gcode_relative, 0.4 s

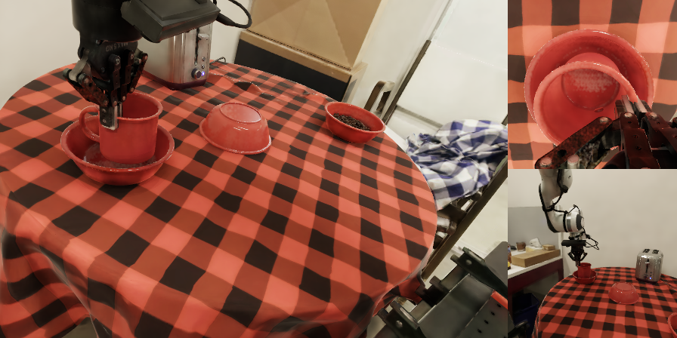R 590 289 113, 1 -2 -100, -57 82 -2, 5. Camera 186 419 349, 57 -60 -55, -59 -77 24

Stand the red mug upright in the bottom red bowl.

G91 G1 X0.2 Y-0.3 Z-13.1 A0.0 B0.0 C0.0 S0.4
